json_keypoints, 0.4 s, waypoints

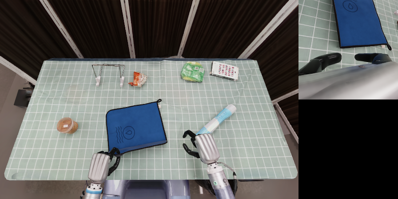R 327 -173 118, 24 71 -66, 94 0 34, 23, tips 5 101 108, -6 123 136, -12 84 79, -28 86 69, -45 90 61. L 268 113 64, 38 -68 -63, 89 10 44, 9, tips -8 100 104, 11 117 140, 15 85 83, 32 86 77, 51 89 73. Camera 263 -23 751, 38 0 -93, 0 -100 0
{"right": {"points": [297.9, -258.3, 197.5, 307.0, -173.5, 110.4, 347.3, -173.5, 125.1], "thumb": [4.7, 100.8, 108.1], "index": [-6.4, 123.1, 135.7], "middle": [-11.6, 83.9, 78.9], "ring": [-27.5, 85.7, 69.2], "little": [-44.7, 89.6, 60.9]}, "left": {"points": [221.6, 194.3, 139.4, 280.4, 114.3, 70.4, 254.6, 111.5, 57.8], "thumb": [-7.7, 99.7, 103.6], "index": [11.1, 117.1, 139.8], "middle": [15.3, 84.6, 83.5], "ring": [32.1, 86.0, 77.4], "little": [51.4, 88.9, 73.4]}}

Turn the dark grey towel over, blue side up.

{"right": {"points": [298.5, -257.5, 198.0, 304.0, -173.0, 109.3, 350.8, -172.8, 126.5], "thumb": [4.9, 101.2, 107.1], "index": [-6.5, 122.5, 135.5]}, "left": {"points": [198.0, 195.2, 133.0, 251.3, 115.4, 60.3, 233.3, 113.6, 51.8], "thumb": [-7.7, 99.7, 103.8], "index": [11.1, 116.9, 139.8]}}
